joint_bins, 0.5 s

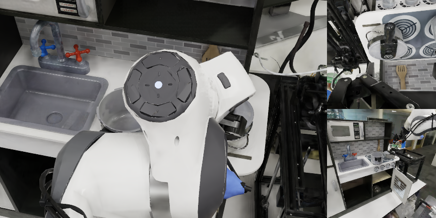R joints -7 -28 3 -133 -8 139 14, 535 -52 204, 55 -14 -82, 26 97 0, 86. Camera 65 -27 776, 65 5 -76, 8 -100 0

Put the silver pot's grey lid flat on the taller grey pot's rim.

124 159 127 137 124 138 126 187
